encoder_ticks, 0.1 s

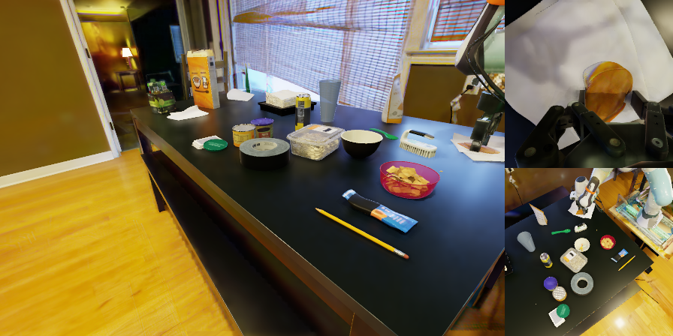R joints -46 36 -8 -126 17 162 -66, 293 -443 10, 0 0 -100, 5 100 0, 65. Camera 170 510 324, 72 -54 -45, -62 -78 -6
1528,2458,1952,611,2244,3891,1300,65

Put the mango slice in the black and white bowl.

1537,2423,1940,592,2236,3875,1306,25
